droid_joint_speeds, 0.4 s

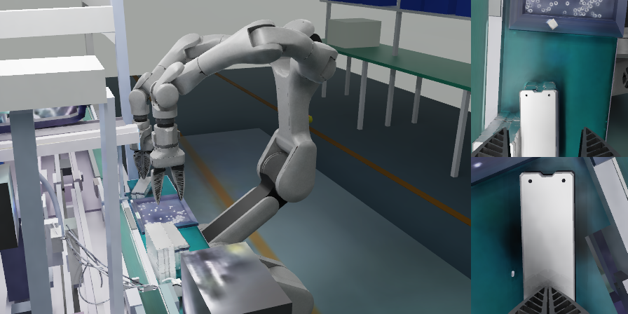R joints 10 -57 -118 -96 40 -55 44, 242 -334 52, 0 0 -100, 90 -44 0, 0. L joints -36 31 137 -93 -53 39 -53, 280 196 181, 0 1 -100, -100 -2 0, 65. Base. Camera 667 1675 870, -36 -87 -34, -92 38 0

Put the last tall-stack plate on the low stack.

[0.00, -0.02, 0.00, -0.05, 0.00, 0.00, -0.03, 0.67, -0.02, 0.04, -0.03, -0.03, 0.03, 0.04, -0.02, 0.45, 0.000, 0.000, 0.000]
